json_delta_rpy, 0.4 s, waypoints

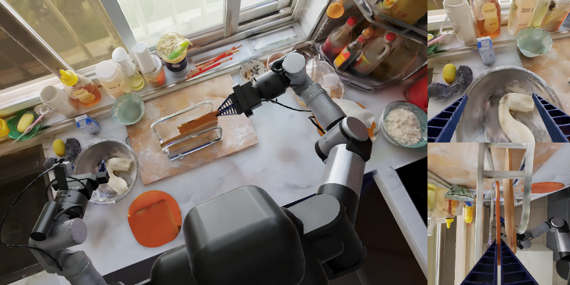R 420 -147 194, 2 92 -39, -100 0 -6, 6. L 435 323 164, 77 -22 -60, -25 -97 2, 103. Camera 132 -9 1065, 22 -10 -97, -39 -92 0

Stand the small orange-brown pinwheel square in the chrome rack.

{"right": {"position": {"x": 1.2, "y": 17.6, "z": -19.0}, "rotation": {"roll": 0.2, "pitch": 0.0, "yaw": 0.0}, "grip": 0.00}}
